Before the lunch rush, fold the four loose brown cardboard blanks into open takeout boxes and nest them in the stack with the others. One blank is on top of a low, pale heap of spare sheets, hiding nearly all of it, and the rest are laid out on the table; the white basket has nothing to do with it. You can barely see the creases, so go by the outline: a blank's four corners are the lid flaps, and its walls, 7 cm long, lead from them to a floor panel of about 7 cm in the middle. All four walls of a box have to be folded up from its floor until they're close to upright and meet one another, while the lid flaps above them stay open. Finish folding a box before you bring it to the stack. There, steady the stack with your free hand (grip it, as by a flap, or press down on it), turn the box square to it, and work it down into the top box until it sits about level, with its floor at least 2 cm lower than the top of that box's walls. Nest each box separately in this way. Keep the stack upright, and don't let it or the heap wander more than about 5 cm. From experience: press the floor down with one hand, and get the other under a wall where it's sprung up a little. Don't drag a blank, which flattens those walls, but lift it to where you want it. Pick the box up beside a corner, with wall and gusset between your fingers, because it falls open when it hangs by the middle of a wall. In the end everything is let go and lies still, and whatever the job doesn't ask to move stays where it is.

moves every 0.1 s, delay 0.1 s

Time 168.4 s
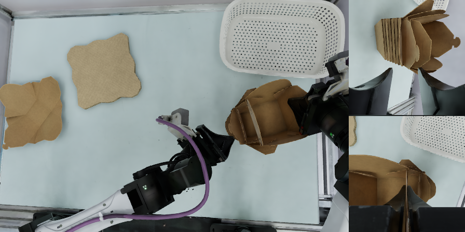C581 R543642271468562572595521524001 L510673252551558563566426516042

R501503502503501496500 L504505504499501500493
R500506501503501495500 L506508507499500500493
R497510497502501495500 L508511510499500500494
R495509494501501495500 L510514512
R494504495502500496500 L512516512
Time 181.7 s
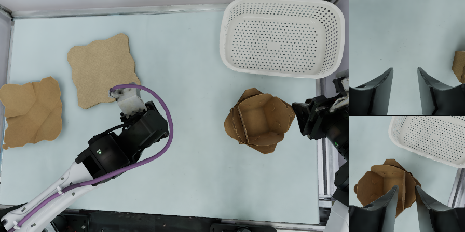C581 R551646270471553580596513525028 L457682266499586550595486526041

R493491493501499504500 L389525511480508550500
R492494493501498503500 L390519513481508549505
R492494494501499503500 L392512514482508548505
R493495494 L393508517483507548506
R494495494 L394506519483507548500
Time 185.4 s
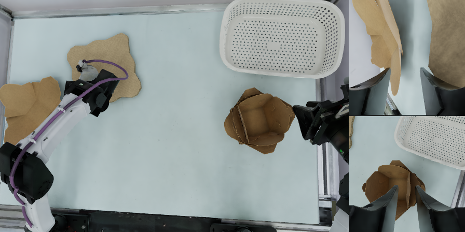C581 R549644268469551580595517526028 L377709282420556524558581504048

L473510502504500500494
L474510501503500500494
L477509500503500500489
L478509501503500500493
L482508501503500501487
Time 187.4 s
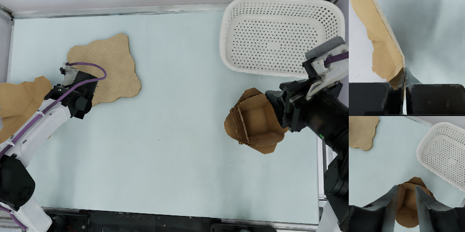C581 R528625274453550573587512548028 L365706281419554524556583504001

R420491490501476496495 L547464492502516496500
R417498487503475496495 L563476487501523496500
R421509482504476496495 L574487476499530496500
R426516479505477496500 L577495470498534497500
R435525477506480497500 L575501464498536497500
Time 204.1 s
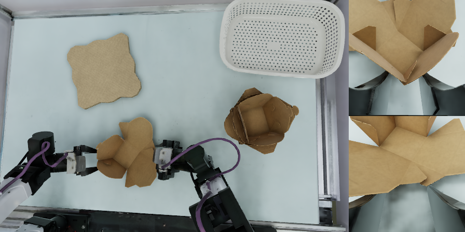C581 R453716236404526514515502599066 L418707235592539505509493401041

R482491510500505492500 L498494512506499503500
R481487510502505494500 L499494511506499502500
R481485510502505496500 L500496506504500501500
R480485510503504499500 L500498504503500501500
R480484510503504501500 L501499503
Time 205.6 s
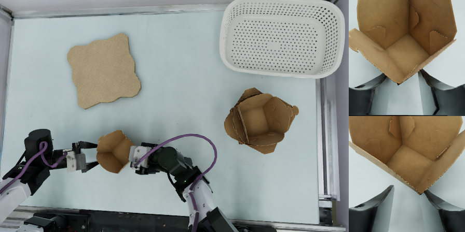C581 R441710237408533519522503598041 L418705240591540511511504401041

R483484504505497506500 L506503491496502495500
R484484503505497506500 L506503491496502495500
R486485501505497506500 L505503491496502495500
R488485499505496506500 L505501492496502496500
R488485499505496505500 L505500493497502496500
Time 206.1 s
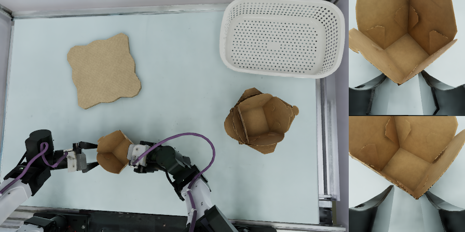C581 R439710239408532521523503597041 L418706240591540511511502401041

R489486499505496505500 L505499494498502496500
R490486498504496505500 L504498495498502497500
R491487498504496505500 L504498496499502497500
R491488497504496504500 L504498496499502497500
R492489497503496504500 L504498496499502497500
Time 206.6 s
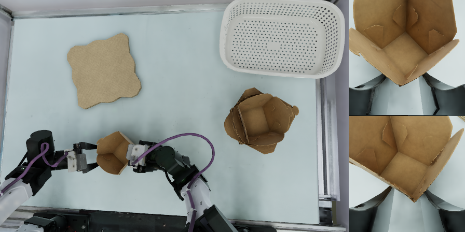C581 R439710239407531521523502597041 L419706239592539511511501401041

R492489497503496504500 L504498496499502497500
R492490497503496504500 L504498497499502497500
R492490497503496504500 L504498497499502497500
R492490496503496504500 L504498497500502497500
R492490496503496504500 L504498497500502498500
R492489496503496504500 L504498497500502498500
R492489496503496504500 L504498497500502498500
R492490496503496504500 L504498497500502498500
R492489496503496504500 L504498497500502498500
R494489496503496504500 L502498495499503498500
R496490496503496504500 L500499493499504498500
R502491496503496503500 L495499491499505498500
R509492496502496503500 L491499490498506498500
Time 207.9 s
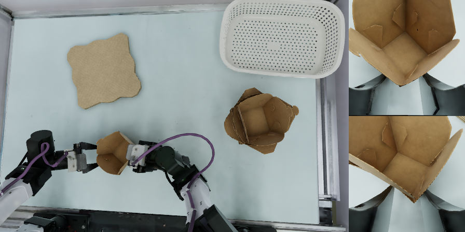C581 R438709239407530521522502597041 L418707239592538510510501401041

R523493497501497500500 L485498491498506499500
R538497499499500497500 L480496494498505500500
R550496502497505493500 L474494494498504501500
R557499505494509488500 L470494493498502503500
R551500504492511484500 L467492488496502505500
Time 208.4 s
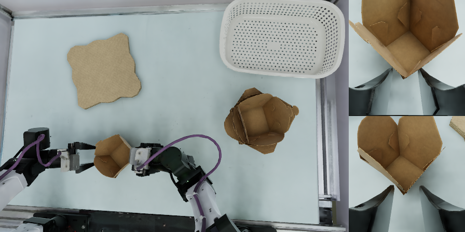C581 R442701238405525517517499599041 L413706239592538506506501400041

R543500500490512482500 L466490484495502507500
R537500498489513481500 L464485486494502509500
R535497503489515480500 L462484486494502512500
R535494506490516480500 L466486486494502512500
R535493506490517479500 L471489486494501512500
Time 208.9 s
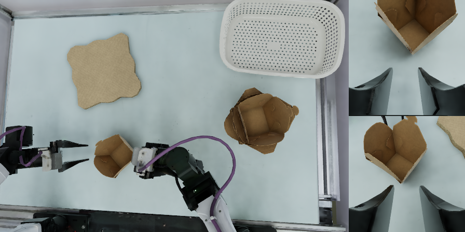C581 R449689239408532523523499597041 L402700241590542508507504400041

R530495510487519479500 L480495484494502509500
R525497514485522479500 L486497485494502507500
R512503524481524480500 L489498487495502506500
R504511531478527480500 L490498489496501505500
R497521537475529481500 L491498491496500505500
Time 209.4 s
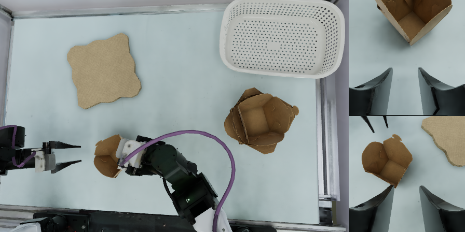C581 R448673244415541533536501593041 L398698240588547506506503400041

R497529538473530480500 L491499491496500505500
R497529533476528483500 L493498492497500504500
R497525530481526485500 L495497493497501503500
R498527513486521487500 L498497494
R498530500489517488500 L500498496
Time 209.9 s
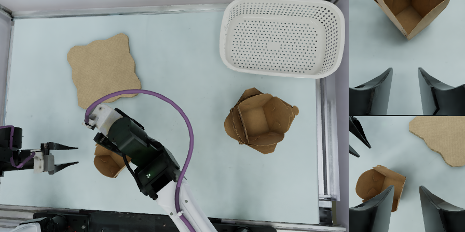C581 R433672258427556539556516581041 L395698238586551505505501400041

R505534491491513488500 L501500497
R510534490493511488500
R518529499495510489500
R524527506496510489500
R527527509496510490500
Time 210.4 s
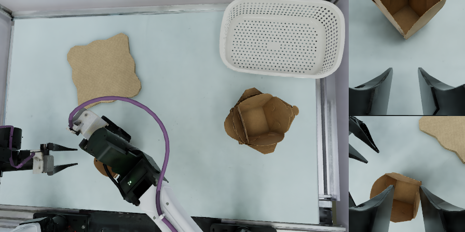C581 R426674251428559538558519579041 L395698238586551504505499400041

R528527510497509490500
R527526509497509490500
R527526510497509489500
R525524508497508490500
R520518506497506492500
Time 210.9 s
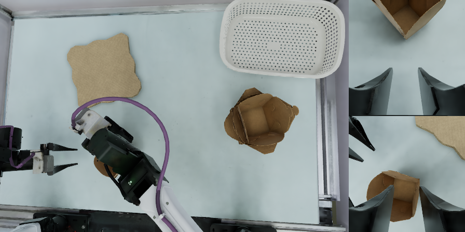C581 R429678252433562540562518576041 L395698238586551504505499400041

R515513505498504495500
R508507502499502497500
R501502500
R498499499
R497498499
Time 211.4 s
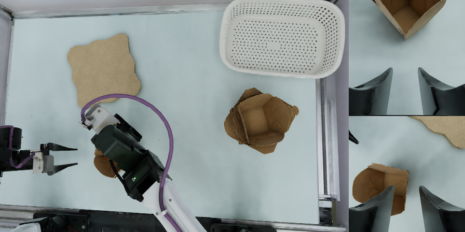C581 R433681253438566542567516573041 L395698238586551504505500400041

R497498499
R497498499
R497498500
R498498500
R498498501
R499498501
R499498501
R499499501500502501500
R498499501501506501500
R498502497501508501509
R498504494500510501509
R496506491500508501507
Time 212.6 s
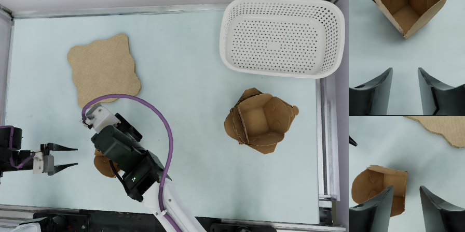C581 R433683253441567545570516570049 L395698238586551504505500400041

R496502492501507502500
R494505496503505504500
R493510499504504505500
R492521498503503504490
R491527497503502504490
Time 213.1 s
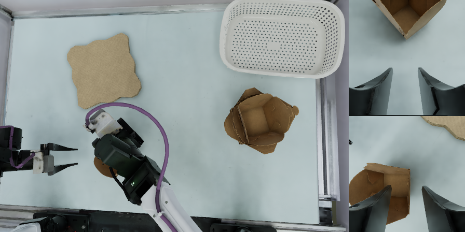C581 R432688251443567547573516567048 L395698238586551504505500400041

R489532497502502503483
R490537496501501502490
R490533498501501501490
R489526501
R490516502502501502500
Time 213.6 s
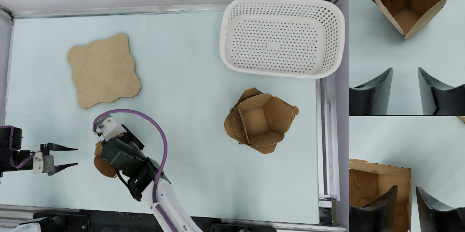C581 R430703249443568546573516566028 L395698238586551504505500400041

R491510502502501502500
R495505500
R496502499
R497501498
R498502497
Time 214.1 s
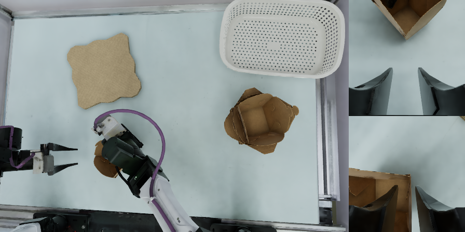C581 R429705251442567547573516567028 L395698238586551504505500400041

R498502497
R499502497
R499502497
R500502498
hold
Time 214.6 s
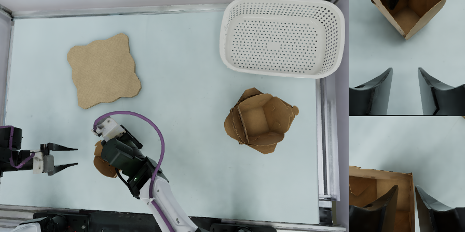C581 R428706250442566548573516566028 L395698238586551504505500400041

hold
hold
hold
R500500500500500500472
R500500500500500500472
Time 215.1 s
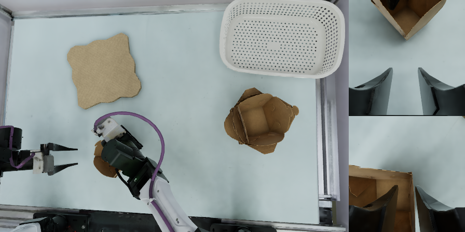C581 R428706250442566548573516566023 L395698238586551504505500400041

R500500500500500500482
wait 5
R502498499499500499500
R503497498
R504487497498500498500
R505478497498500497500
R504462497498500498500
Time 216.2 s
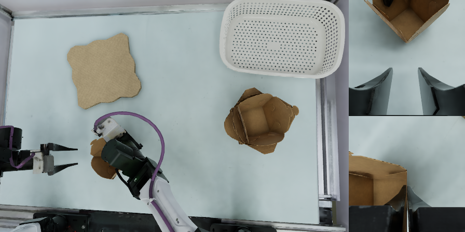C581 R428706250443567548574516565001 L395698238586551504505500400041

R503447499
R499440502502500502500
R496440504504499504500
R498456502503499504500
R501473501
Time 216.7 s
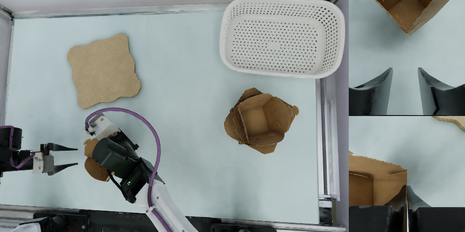C581 R428694250444567547574516565001 L395698238586551504505500400041

R501481500
R500482501
R499480502
R499480502502500502500
R498480503502500503500
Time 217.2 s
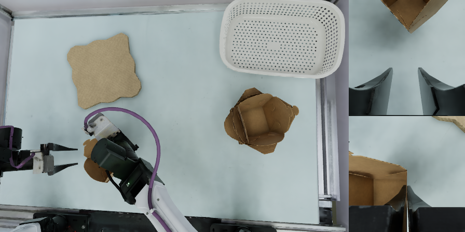C581 R429693249444569547574516565001 L395698238586551504505500400041

R498482503503500503500
R499487502502500502500
R500496501
hold
R501505500
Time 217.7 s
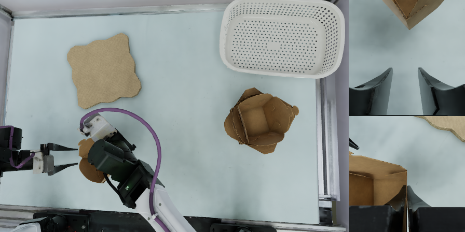C581 R428687250442566549574516566001 L395698238586551504505500400041

R501505500
R500505500
R500504500
R500504500
R500504500
R500504500
R500504500
R509498500499500498500
R518492500498501497500 L499501500499499501500
R534474502497502497500 L500504501494497505500
R548453505498504499500 L500507503488495509500
R559430509500506501500 L503510510480492517500
R563417509501506503500 L506512517475490524500
